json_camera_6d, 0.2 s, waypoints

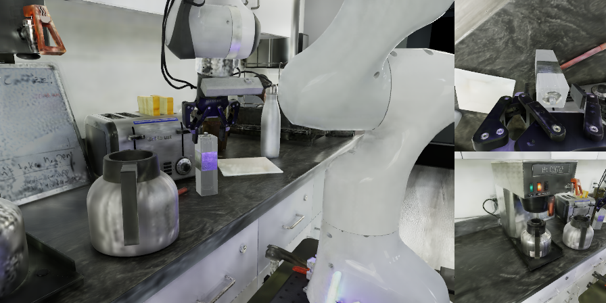R -46 -31 857, -10 89 45, -91 10 -41, 68. Camera 313, 0 -97 -23
{"arm": {"position": [-0.046, -0.031, 0.857], "rotation": [0.408, 0.448, -0.795, -0.907, 0.104, -0.407], "gripper": 0.068}}

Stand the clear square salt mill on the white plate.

{"arm": {"position": [-0.051, -0.018, 0.866], "rotation": [0.407, 0.455, -0.792, -0.907, 0.100, -0.408], "gripper": 0.068}}
